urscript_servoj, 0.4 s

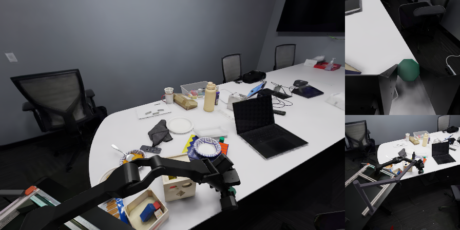R joints -45 165 129 -14 11 19, 446 -491 35, 32 -58 -75, -91 -40 -8, 35. Camera 32 -416 667, 76 37 -54, 41 -91 -4
servoj([-0.7867, 2.8755, 2.2600, -0.2494, 0.1851, 0.3258])
rq_move(150)

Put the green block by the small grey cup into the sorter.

servoj([-0.7715, 2.6650, 2.0862, -0.3278, 0.1792, 0.3205])
rq_move(166)
